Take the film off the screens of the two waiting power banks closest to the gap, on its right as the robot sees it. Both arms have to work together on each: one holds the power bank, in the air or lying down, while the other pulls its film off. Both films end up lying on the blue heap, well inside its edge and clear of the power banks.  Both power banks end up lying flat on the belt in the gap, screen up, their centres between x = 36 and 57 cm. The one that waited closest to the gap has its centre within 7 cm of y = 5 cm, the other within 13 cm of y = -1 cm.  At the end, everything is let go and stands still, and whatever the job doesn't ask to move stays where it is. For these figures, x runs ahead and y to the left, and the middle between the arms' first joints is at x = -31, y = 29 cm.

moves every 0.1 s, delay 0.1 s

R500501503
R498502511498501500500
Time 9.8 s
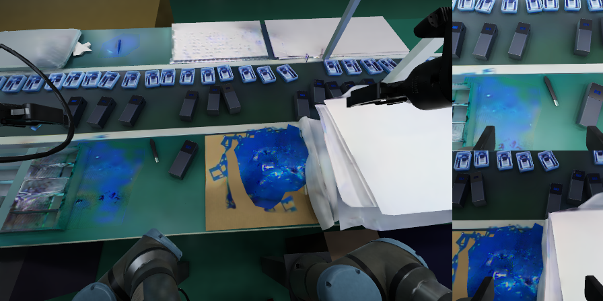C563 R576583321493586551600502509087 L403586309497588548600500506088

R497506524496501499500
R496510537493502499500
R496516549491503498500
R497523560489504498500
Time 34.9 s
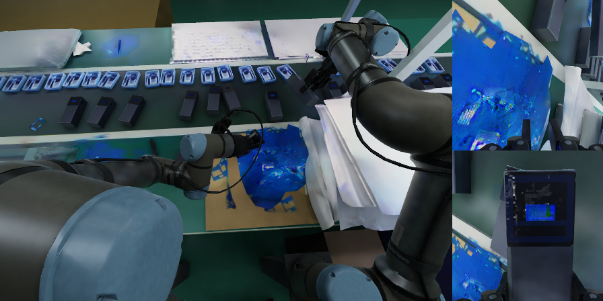C563 R584658401448582475574557535056 L533659338572557539550418527022

hold
R500497501
R500497500
R500497500
R500498500
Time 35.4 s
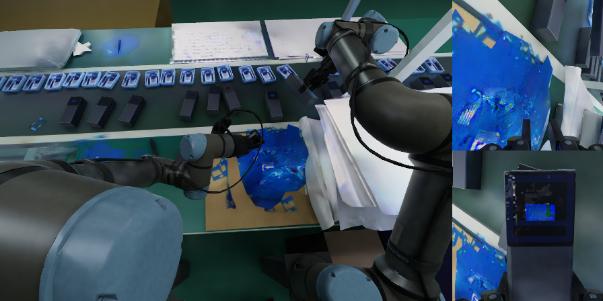C563 R583658401448582476574557536056 L533659338572557539550418527022

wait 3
L502500503
L505499513
L510497527
L515496542
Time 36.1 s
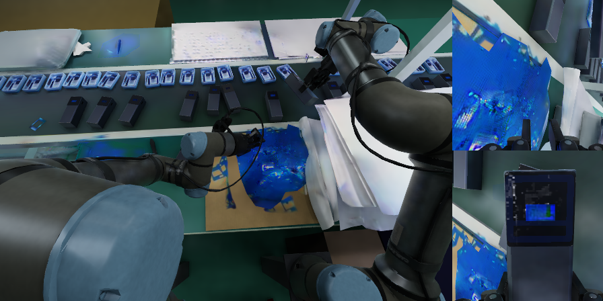C563 R584658401448582476574557536056 L534659342572557540550418527022

L520495553
L525493562499501500500
L528491567
L530489571500502500500
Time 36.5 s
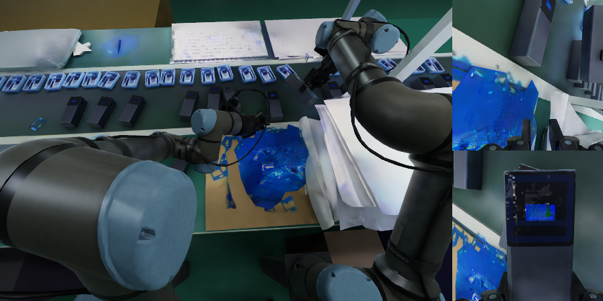C563 R584658401448582476574557536056 L542656364572557539551418527022

L532488572
L533487571
L533487567500502500500
L532487562
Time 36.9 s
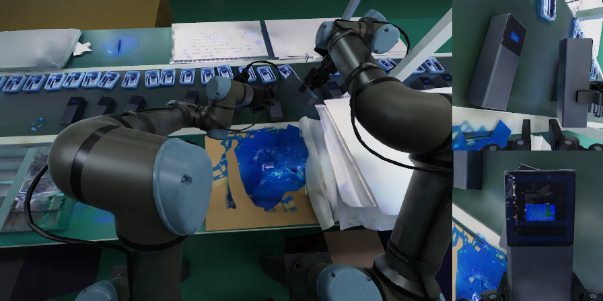C563 R584658401448582476574557536056 L552651390573557538551418526022

L531487556
L529487549
L525489542499501500500
L522491534
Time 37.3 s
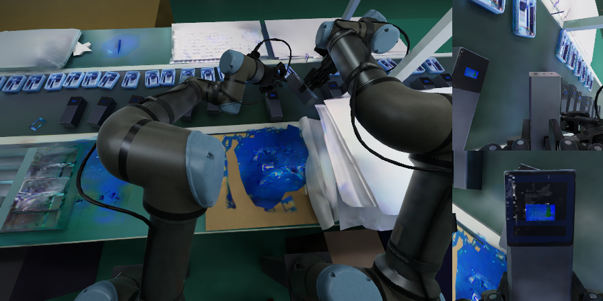C563 R584658401448582476574557536056 L562645409573557537551418525022

L518492526
L514494517
L508497510
L504500504
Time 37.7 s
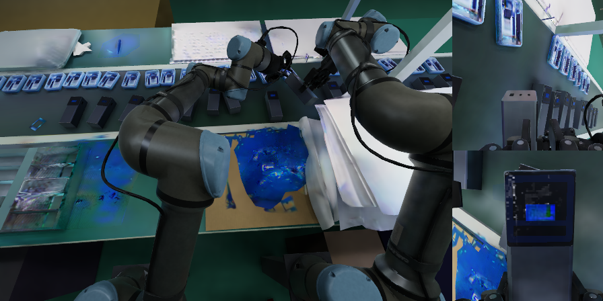C563 R584658401448582476574557536056 L567642417574557536551418525022

L502502501
L502502500
L502502500
L501502500
L501502499
hold
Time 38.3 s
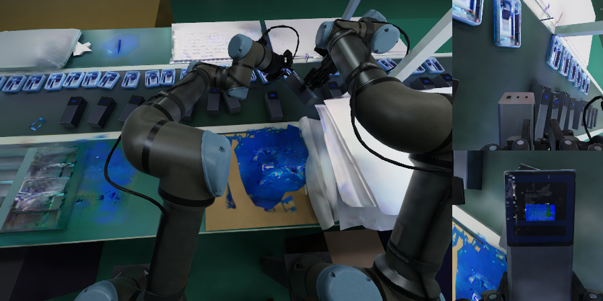C563 R584658401448582476574557536056 L567643417574557536551418525022

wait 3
L504505502
L509508504
L513510505501501500500
L513508505
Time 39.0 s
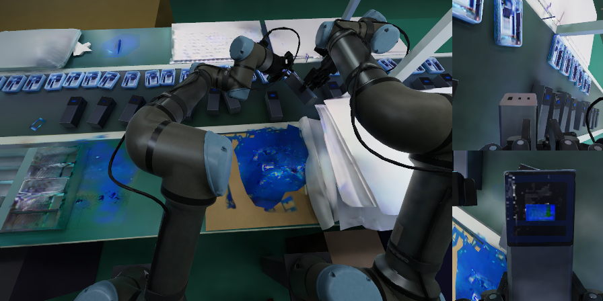C563 R584658401448582476574557536056 L570645418574557536551418525022

L510507504
L507503503
L504502502
L502500501
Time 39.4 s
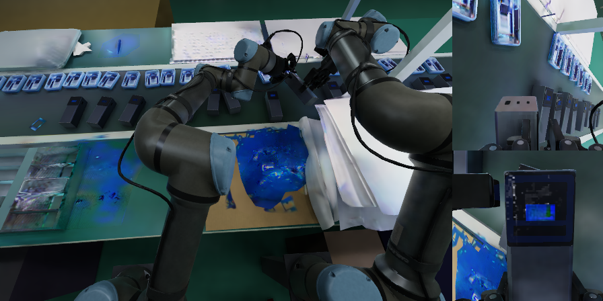C563 R584658401448582476574557536056 L573647419574557536552418524022

L501500501
L501499500500500500479
L501499500500500500479
L500499501500500500480
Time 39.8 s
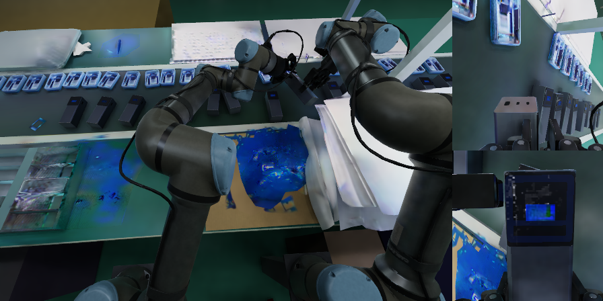C563 R584658401448582476574557536056 L573648419574557536552418525005

hold
hold
hold
hold
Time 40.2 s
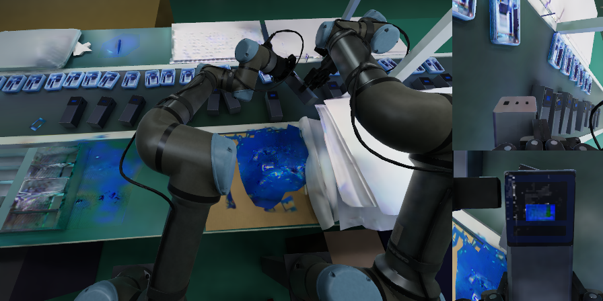C563 R583658401448582476574557536056 L573647419574557536552418524002

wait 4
L501498501
L502496501
L503492502
L502491501
L499487499
L496486496
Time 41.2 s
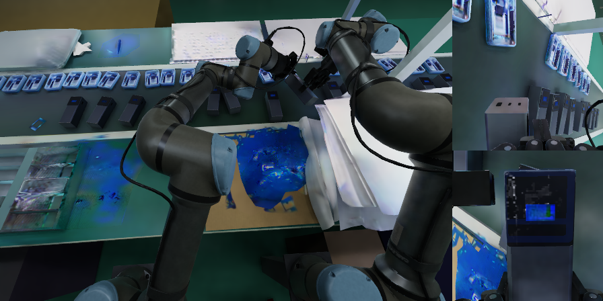C563 R584658401448582476574557536056 L574645420574557536552418525002

L486477492
L476474489
L467468485
L463464483
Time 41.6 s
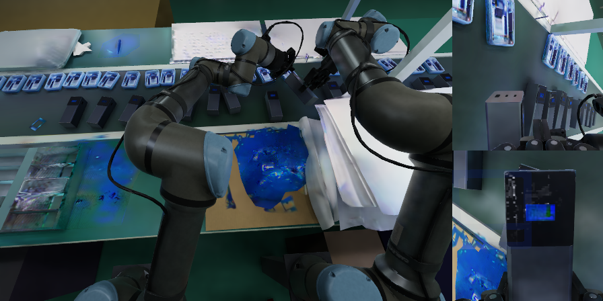C563 R584658401448582476574557536056 L567637416574557536552418525002

L462465482
L463466483
L478479489
L491490495
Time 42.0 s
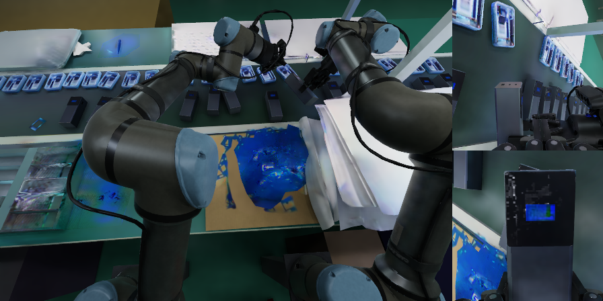C563 R584658401448582476574557536056 L554625410574557536552418525002

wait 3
L500501497
L500506492
L499513483
L498520474500499500499
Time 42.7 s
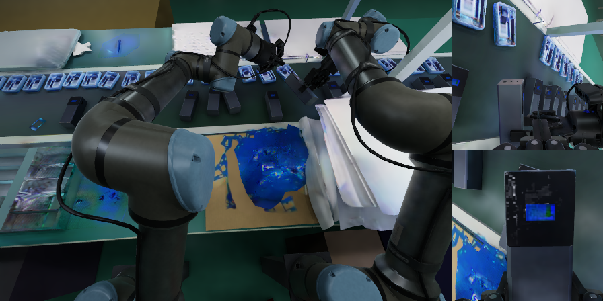C563 R584658401448582476574557536056 L554628408574557536552418525002

L497526465
L495530456
L494532448500499500499
L491534440
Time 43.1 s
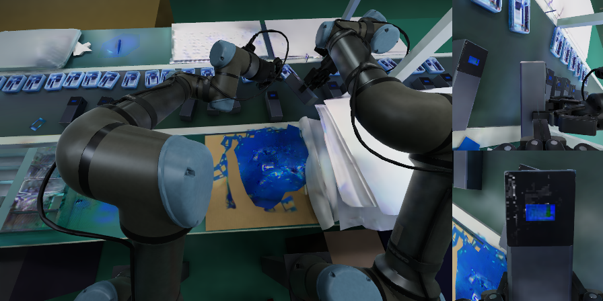C563 R584658401448582476574557536056 L553638393573557536551418525002

L489534433500498500499
L486534427
L485530425
L483528424500499500499
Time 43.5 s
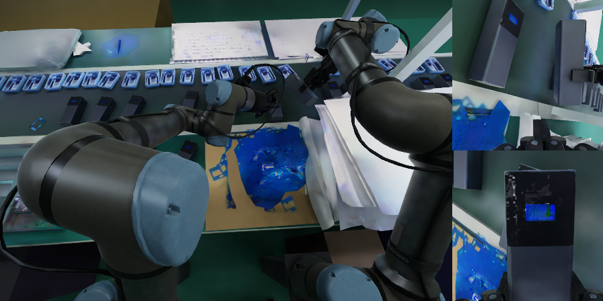C563 R584658401448582476574557536056 L549651367573557538551418526002

L483523426
L483520429
L484515437500499500499
L485512447
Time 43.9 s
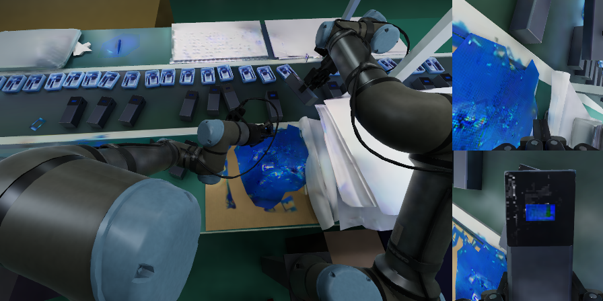C563 R584658401448582476574557536056 L543659341572557538551418527002

L488508460
L493504475
L497501489
L499500497
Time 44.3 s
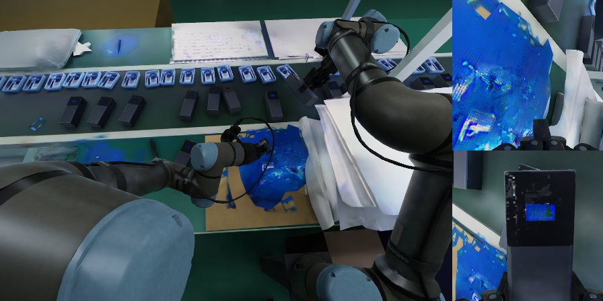C563 R584658401448582476574557536056 L541661331572557539551418527002

hold
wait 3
R499506502501503495490 L501503500
R499512504502506490490 L501506499
R498515505502508487490 L502509498
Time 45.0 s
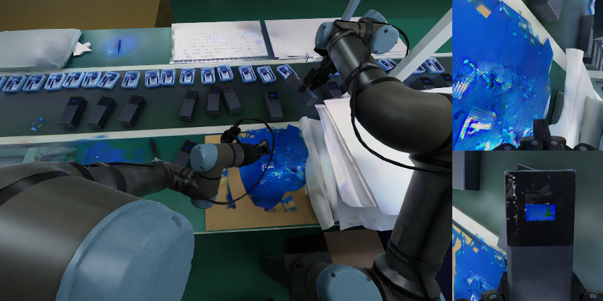C563 R583660402452585478578553534056 L541662330572557539550418527002

R498514506503508487490 L502510498
R498514506503508487490 L502510498
R498514506503508488490 L502510498
R499514506503508488490 L502509497
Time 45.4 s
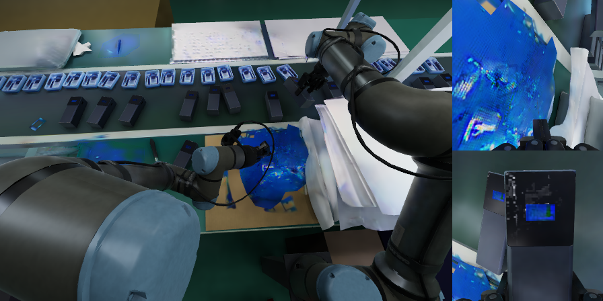C563 R583665404464592486588538527056 L541665330572557539550418527002

R498514506503508488490 L502510497
R498514506503508487490 L502510497
R498514506503508487490 L502510498
R499514506503508487490 L502509498
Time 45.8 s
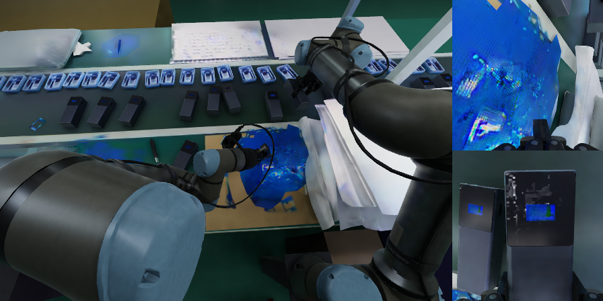C563 R582671406478597493595523519056 L542668329572557539550418527002

R499514506503507488490 L501509498
R499514506503507488490 L501509498
R499514506504508487490 L502510498
R498513506504508487490 L502509498
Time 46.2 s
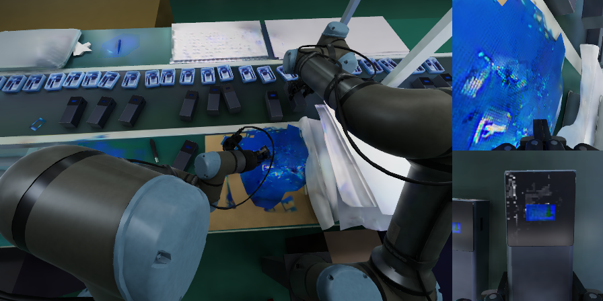C563 R582676408493600498599507511056 L542670329572557539550418527002

R499514504502505492490 L502510497
R499514502500502497490 L502510498
R500515500 L502512497
R500513500 L502511497
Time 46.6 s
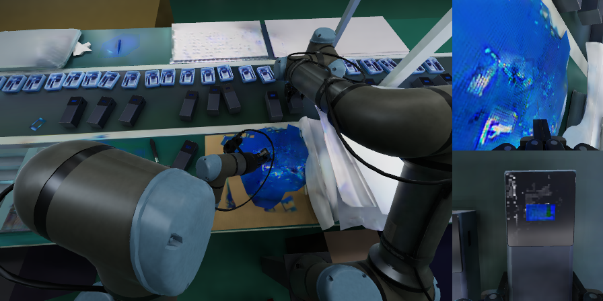C563 R582680409500600500600500506056 L543674328572557539550418527002

R500511500 L502509498
R500508500 L502509498
R500506500500500500531 L501507499500499500520
R500504499500500500531 L501504499500499500520
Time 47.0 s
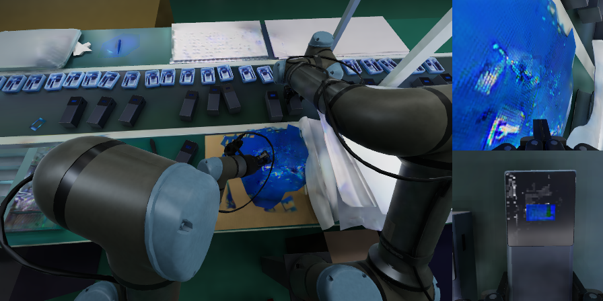C563 R582683409500600501600500506056 L544677327572557539550418527002

R500503500500500500531 L501502500500500500519
R500502499500500500524 L500502499500500500507
R500502500500500500511 L500501500
hold
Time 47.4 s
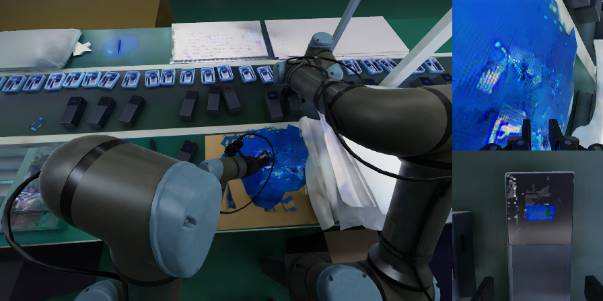C563 R582683409500600501600500506087 L544677327572557540550418527021

R500493500 L496497498
R500486500 L492492495
R500474500 L482478491500500500540
R500467501 L477467488500500500540
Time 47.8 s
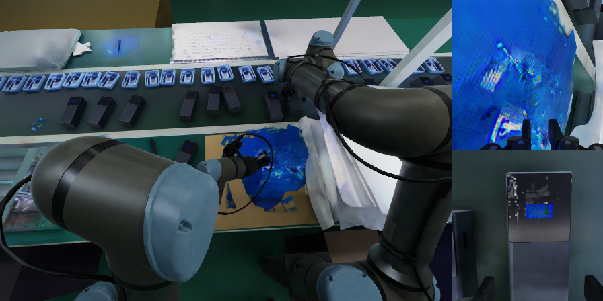C563 R582680409500600500600500506087 L541675325572557539550418528022

R500465501 L477458489500500500540
R500468501 L482458491500500500540
R500480500 L490473495500500500539
R500491500 L495488498500500500526
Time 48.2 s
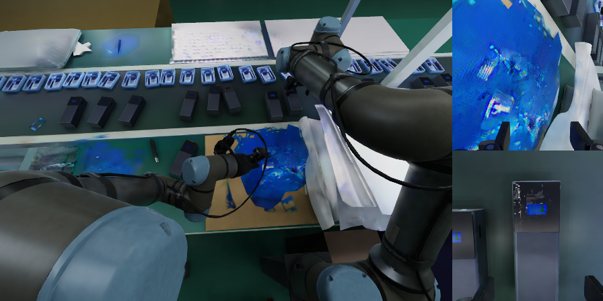C563 R582669409500600500600500506087 L534660322572557539550418528075

L500500500500500500513
hold
hold
hold
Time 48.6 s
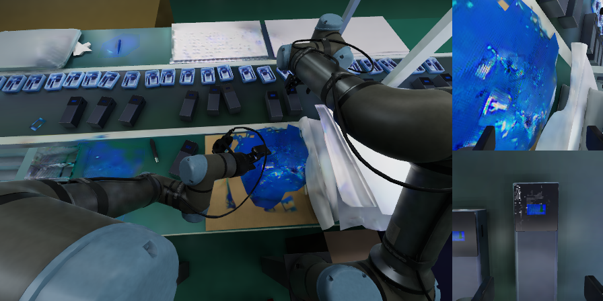C563 R582669409500600501600500506087 L534660322572557539550418528088

hold
hold
hold
hold
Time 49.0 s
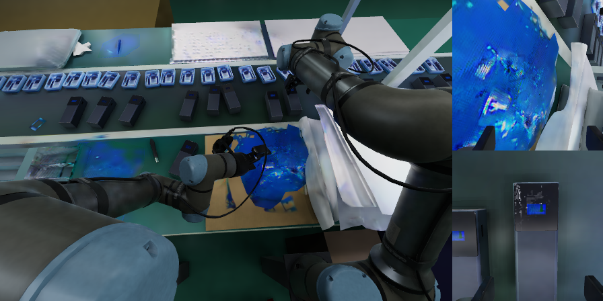C563 R582669409500600501600500506087 L534660322572557539550418528088

hold
hold
hold
hold
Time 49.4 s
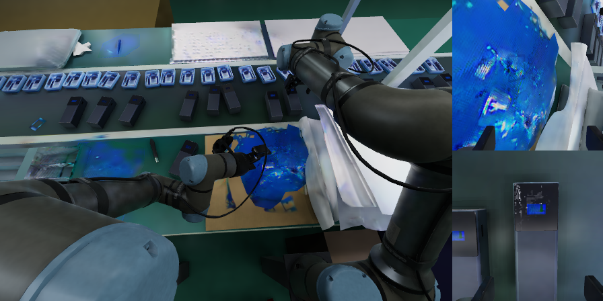C563 R582669409500600501600500506087 L534660322572557539550418528088

hold
hold
hold
hold
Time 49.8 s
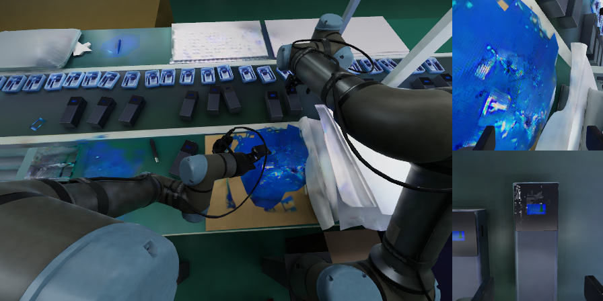C563 R582669409500600501600500506087 L534660322572557539550418528088

done
